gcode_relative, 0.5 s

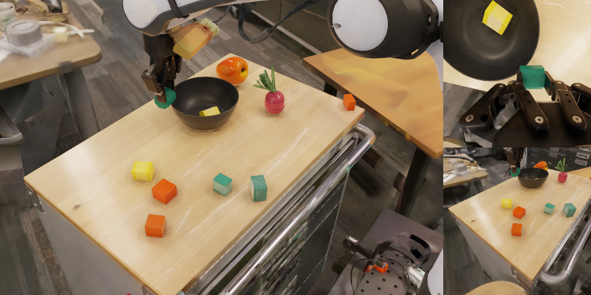R 699 -33 101, 2 -1 -100, -27 96 -1, 37. Camera 56 544 686, 48 -58 -66, -77 -64 0

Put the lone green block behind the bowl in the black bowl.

G91 G1 X2.6 Y-36.5 Z1.4 A0.2 B0.3 C0.0 S0.3
